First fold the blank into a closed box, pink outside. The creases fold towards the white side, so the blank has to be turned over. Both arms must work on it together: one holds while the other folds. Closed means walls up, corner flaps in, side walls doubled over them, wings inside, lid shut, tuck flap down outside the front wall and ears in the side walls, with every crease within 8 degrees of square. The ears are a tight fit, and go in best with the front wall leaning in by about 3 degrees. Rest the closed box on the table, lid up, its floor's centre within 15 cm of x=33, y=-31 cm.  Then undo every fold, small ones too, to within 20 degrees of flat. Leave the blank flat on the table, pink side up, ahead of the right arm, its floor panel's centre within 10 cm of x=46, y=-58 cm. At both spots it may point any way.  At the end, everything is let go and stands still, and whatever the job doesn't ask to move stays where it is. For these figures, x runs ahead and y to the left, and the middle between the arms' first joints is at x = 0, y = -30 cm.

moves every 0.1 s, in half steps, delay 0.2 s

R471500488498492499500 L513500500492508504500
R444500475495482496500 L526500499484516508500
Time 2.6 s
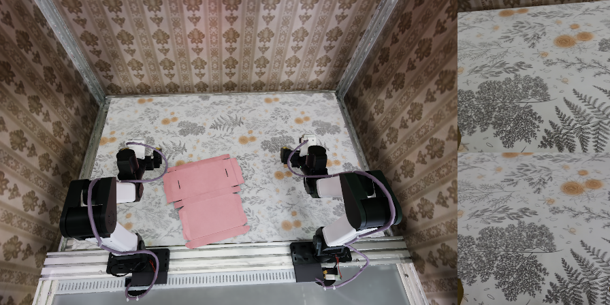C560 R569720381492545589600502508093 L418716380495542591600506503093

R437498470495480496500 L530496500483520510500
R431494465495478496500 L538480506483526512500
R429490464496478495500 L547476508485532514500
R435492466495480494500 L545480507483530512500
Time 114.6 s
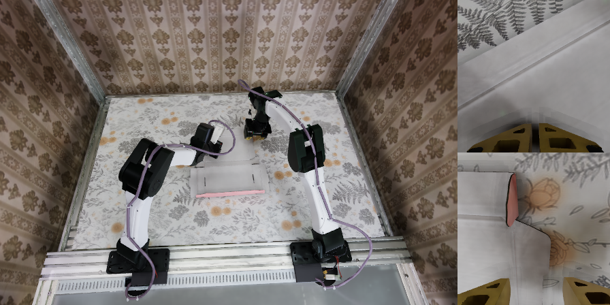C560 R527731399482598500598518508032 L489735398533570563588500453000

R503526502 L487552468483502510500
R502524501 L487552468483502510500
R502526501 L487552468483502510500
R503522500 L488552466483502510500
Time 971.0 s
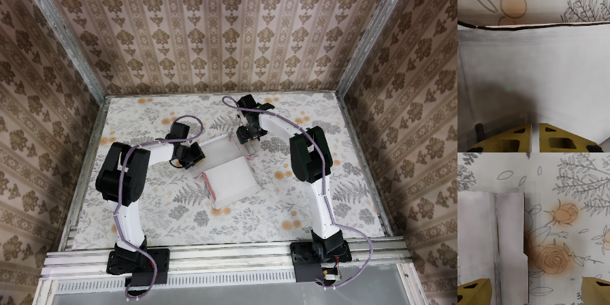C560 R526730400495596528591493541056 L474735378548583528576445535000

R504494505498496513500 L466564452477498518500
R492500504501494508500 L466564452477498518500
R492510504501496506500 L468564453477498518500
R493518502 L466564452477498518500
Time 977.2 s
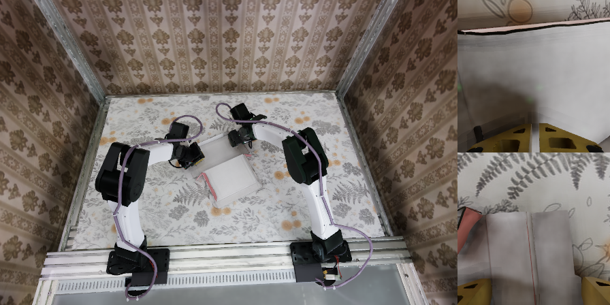C560 R514735402488590542592495538056 L473735378547584528576445535000

R437484500507492518500 L472564451477498518500
R447484500505494514500 L471564453477498518500
R470484503504500508500 L471564453477498518500
R494484508502504504500 L471564453477498518500
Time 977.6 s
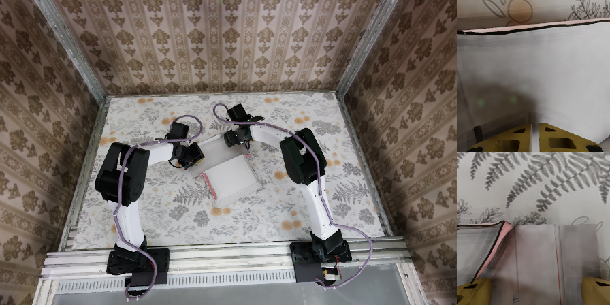C560 R507735401481589542590499543056 L473735378547584528576445535000

R503484510 L472564451477498518500
R507486510 L472564451477498518500
R508488509 L472564451477498518500
R511492506 L471564453477498518500
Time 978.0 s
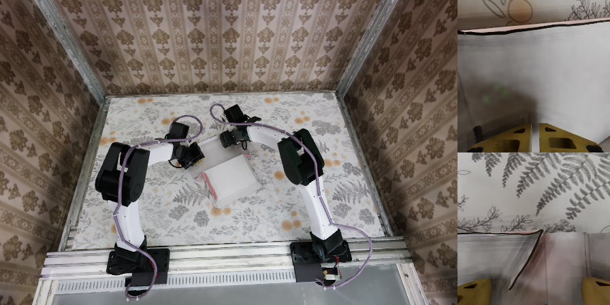C560 R505734402478588542590502543056 L473735378547584528576445535000

R512494504 L471564453477498518500
R509494502 L472564451477498518500
R507496500 L472564451477498518500
R507496500 L472564451477498518500
R506496499 L471564453477498518500
R506496499 L471564453477498518500
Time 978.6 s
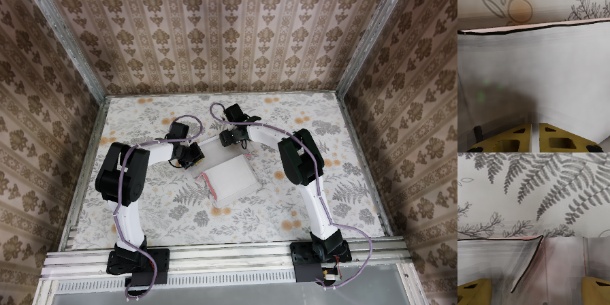C560 R505734402478588543591502542056 L473735378547584528576445535000

R504496501 L471564453477498518500
R503494502 L472564451477498518500
R502494501 L472564451477498518500
R502494501 L472564451477498518500
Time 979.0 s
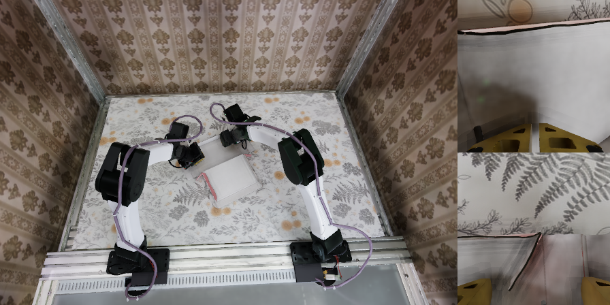C560 R505734402479588542591501542056 L473735378547584528576445535000

R502494501 L471564453477498518500
R500494500 L471564453477498518500
R512494507 L472564451477498518500
R525494514 L472564451477498518500
R536494519 L472564451477498518500
R543494523 L471564453477498518500
R543494520 L471564453477498518500
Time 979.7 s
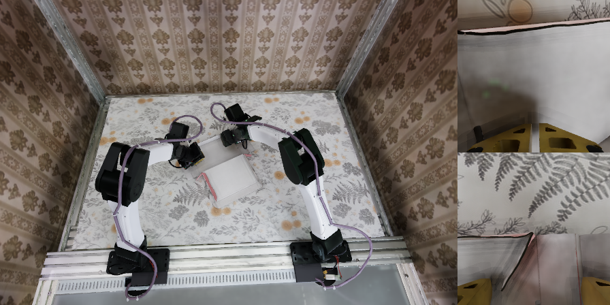C560 R508734403480588543591501541056 L473735378547584528576445535000

R538494516502494501500 L471564453477498518500
R522494507500492503500 L472564451477498518500
R512494507500492503500 L472564451477498518500
R505494506502492504500 L472564451477498518500
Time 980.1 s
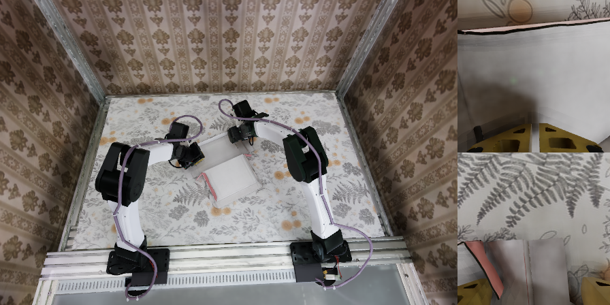C560 R515734407483588544592499538056 L473735378547584528576445535000

R503492510501492506500 L471564453477498518500
R505492514501492506500 L471564453477498518500
R500492513501492506500 L472564451477498518500
R496492515501494506500 L472564451477498518500
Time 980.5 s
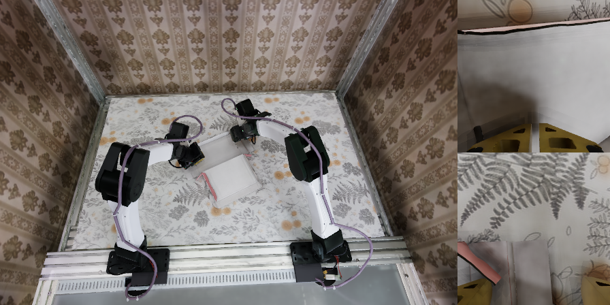C560 R516734408483588544592499539056 L473735378547584528576445535000

R492496514499494504500 L472564451477498518500
R490502513498492503500 L471564453477498518500
R493512512496492502500 L471564453477498518500
R496526505494494501500 L471564453477498518500
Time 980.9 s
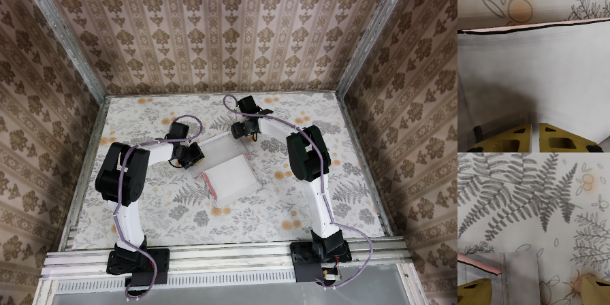C560 R516730412481586546592499539056 L473735378547584528576445535000

R500538497490494500500 L472564451477498518500
R500542490490494500500 L472564451477498518500
R499538492490494500500 L472564451477498518500
R498534493493494500500 L471564453477498518500
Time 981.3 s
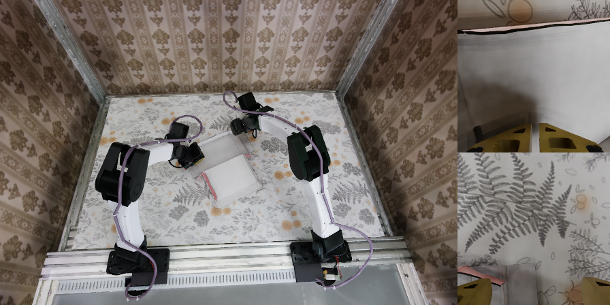C560 R516729413481586547592499539056 L473735378547584528576445535000

R498534493493494500500 L471564453477498518500
R499530494493494500500 L471564453477498518500
R500520497494496501500 L472564451477498518500
R498510499 L472564451477498518500
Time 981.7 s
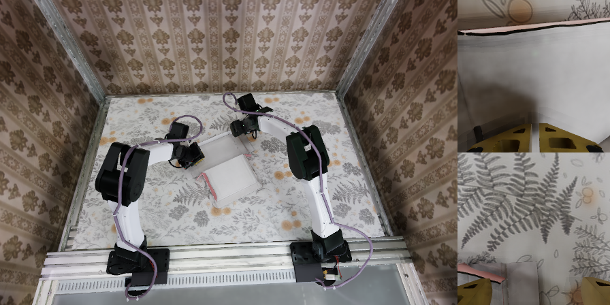C560 R516732412480587545591500541056 L473735378547584528576445535000

L472564451477498518500
R496492502 L471564453477498518500
R496492502 L471564453477498518500
R499496502 L472564451477498518500
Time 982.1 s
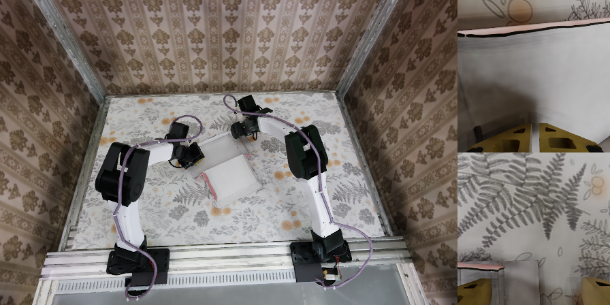C560 R516734412479588543591501542056 L473735378547584528576445535000

L472564451477498518500
L471564453477498518500
L471564453477498518500
R498496489503500500500 L472564451477498518500
R498492479504500501500 L472564451477498518500
R498490466506500502500 L472564451477498518500
R499478464509502504500 L471564453477498518500
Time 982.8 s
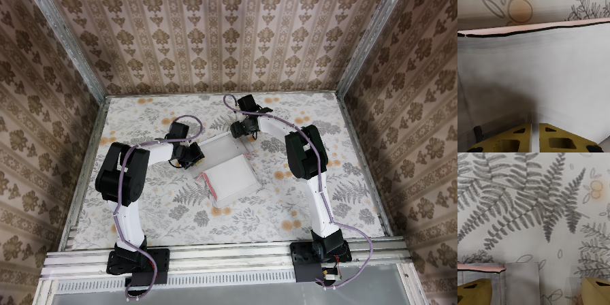C560 R516734412480588543591501542056 L473735378547583528576445535000

R473464459509502504500 L471564453477498518500
R447456460509500504500 L472564451477498518500
R437452467509502504500 L472564451477498518500
R442454471509504504500 L472564451477498518500
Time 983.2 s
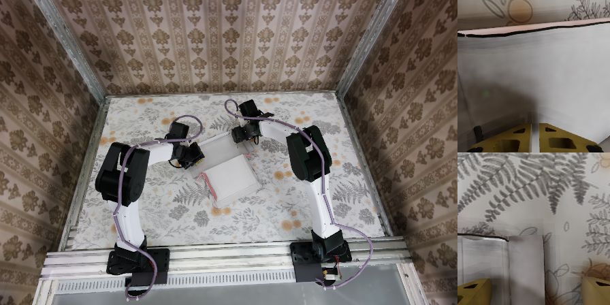C560 R516735407479588542590501543056 L473735378547584528576445535000

R450458477508506506500 L471564453477498518500
R444460475506504509500 L471564453477498518500
R438462473504500511500 L471564453477498518500
R435464471503498512500 L472564451477498518500
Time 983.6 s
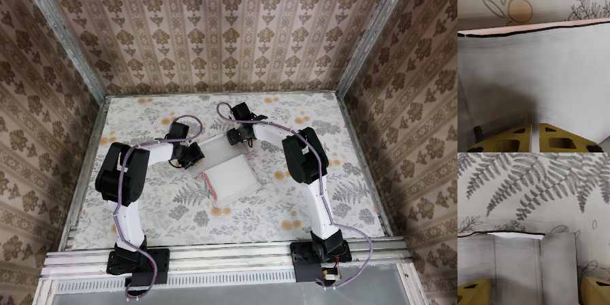C560 R512734405484588546591496540056 L473735378547584528576445535000

R441468473502498511500 L472564451477498518500
R458468483503502510500 L472564451477498518500
R453470482502500511500 L471564453477498518500
R449472481502500511500 L471564453477498518500
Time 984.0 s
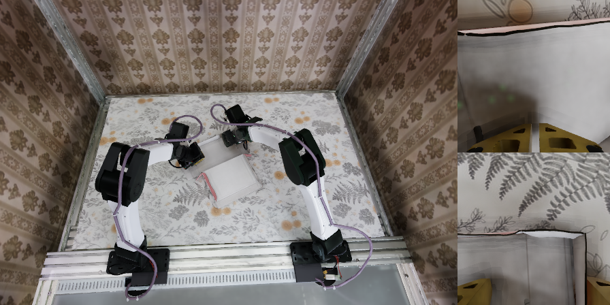C560 R508734403483587546591496541056 L473735378547584528576445535000

R447472480503498510500 L471564453477498518500
R449474481503498510474 L472564451477498518500
R449476481502496511474 L472564451477498518500
R441478478501494516485 L472564451477498518500
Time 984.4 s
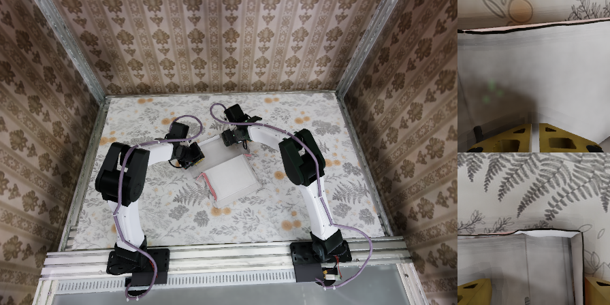C560 R508733403485587546592495539050 L473735378547584528576445535000

R427478470498490519500 L471564453477498518500
R426478472498490519500 L471564453477498518500
R426478472498490519500 L472564451477498518500
R426480472498490519469 L472564451477498518500
R426480472500488520469 L472564451477498518500
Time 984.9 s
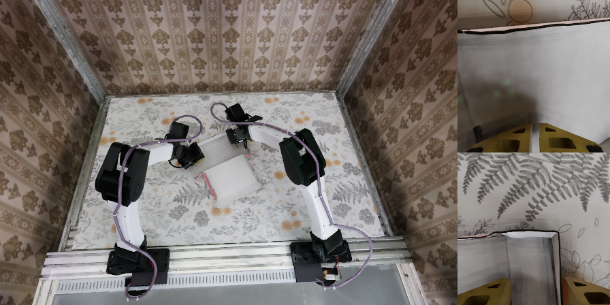C560 R510732404489587548593492537031 L473735378547584528576445535000

R415482466498484523488 L472564454478498516500
R409478468499486527500 L477564455478500516500
R409478468499488527500 L477564455478500516500
R409478468499488527500 L477564455478500516500
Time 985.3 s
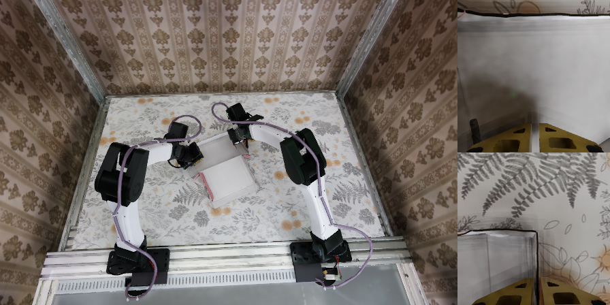C560 R513733404492588548593489536002 L472735378546584528576446536000

R409478468499488527499 L477564455478500516500
R409478468499488527499 L477564455478500516500
R409478468499488527499 L477564455478500516500
R409478468499488527499 L477564455478500516500
R409478468499488527499 L477564455478500516500
R409478468499488527499 L477564455478500516500
R409478468499488527499 L477564455478500516500
R409478468499488527499 L477564455478500516500
R424482475500490523499 L477564455478500516500
R437484480500492517499 L477564455478500516500
R437484480498492519499 L477564455478500516500
R448486483501494516499 L477564455478500516500
R457488487500496513499 L477564455478500516500
R463488489500496510499 L477564455478500516500
R463488489500496510499 L477564455478500516500
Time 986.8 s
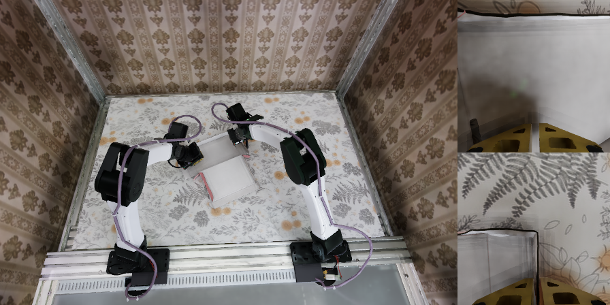C560 R513733404492588548592488537002 L472735378546584528576446536000

R469490491500498510499 L477564455478500516500
R473490492501498508499 L477564455478500516500
R479492494501500506499 L477564455478500516500
R485492496 L477564455478500516500
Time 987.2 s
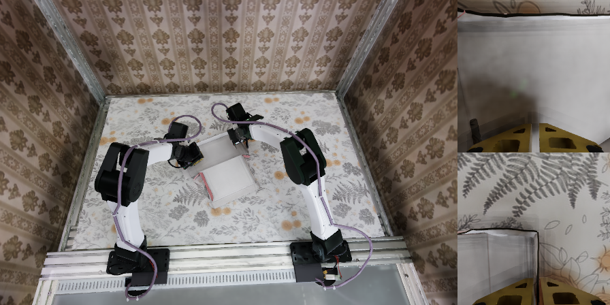C560 R513733404492588547592488538001 L472735378546584528576446536000

R490494500500502503499 L477564455478500516500
R490494500 L477564455478500516500
R488494499 L477564455478500516500
R488494499501504506499 L477564455478500516500
